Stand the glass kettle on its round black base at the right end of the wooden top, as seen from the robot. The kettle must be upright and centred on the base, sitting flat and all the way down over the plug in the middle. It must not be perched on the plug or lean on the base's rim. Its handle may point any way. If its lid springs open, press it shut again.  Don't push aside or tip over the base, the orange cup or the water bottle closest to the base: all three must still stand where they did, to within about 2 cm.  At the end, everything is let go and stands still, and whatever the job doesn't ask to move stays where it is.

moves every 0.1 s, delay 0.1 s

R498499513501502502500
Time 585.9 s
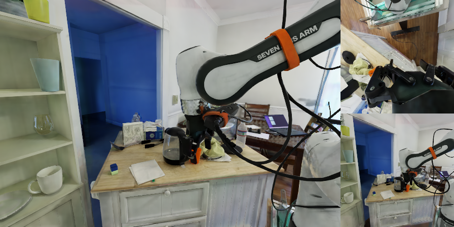C511 R529560367519597513432523430088e619462305

R497498526502503505500
R496497540504505507495
R496497550505506508495
R497498549504505508500
R496499549504505508500
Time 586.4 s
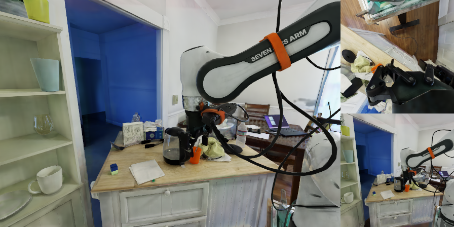C511 R527559377512598516427519435083e618462305

R496499550504504508500
R496498549504504507500
R495497551505504507493
R494497553505504507493
R494496551504504507495
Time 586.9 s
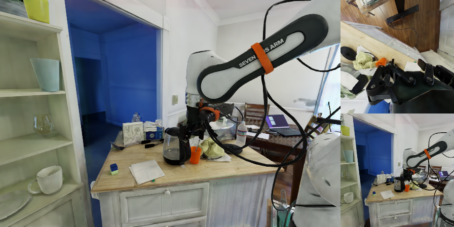C511 R526558393502598520420514442078e614460307

R493496553504504507500
R493495555504504507500
R493495553504503506500
R493496553504503506494
R494497551504503506494
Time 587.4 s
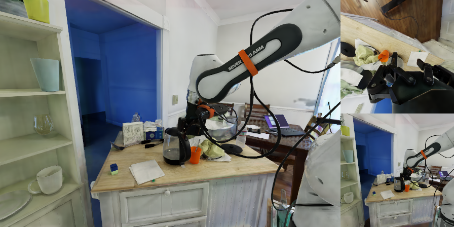C511 R523557410492596526415507448075e609458313

R494497547504503505500
R495498541504502504500
R495498535503502503500
R496498530503501503500
R497498526502501502500
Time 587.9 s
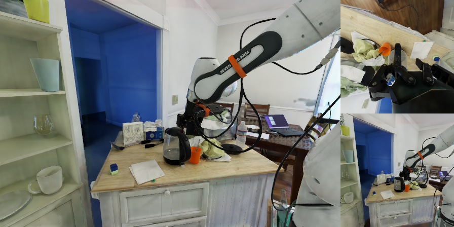C511 R522556423486594531412502453069e605457319

R498498522
R498498520501500501500
R498497519502500501500
R498498519
R498498518501500501500
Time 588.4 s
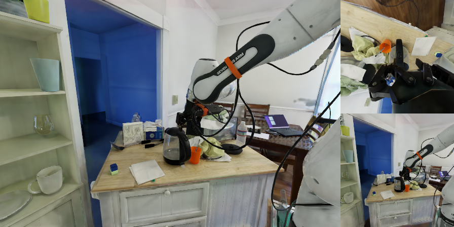C511 R521556428484593533411501455069e603457322

R498498516
R499499513
R499499510
R499499509
R499499508
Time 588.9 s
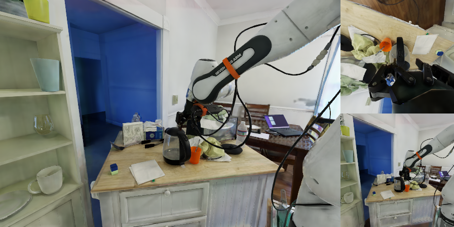C511 R521556431484593533410500456069e602456323

R499498508
R499499507
R499500505
R499500502
hold
hold
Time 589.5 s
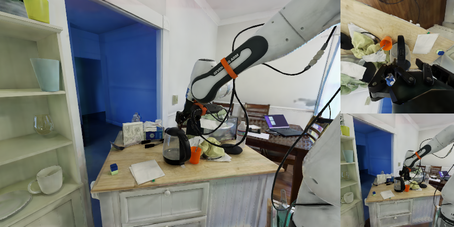C511 R520555433484593533411501455070e601456324

hold
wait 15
R501501498
R500514505500498500500
R499526511500497500500
R497538518500496501500
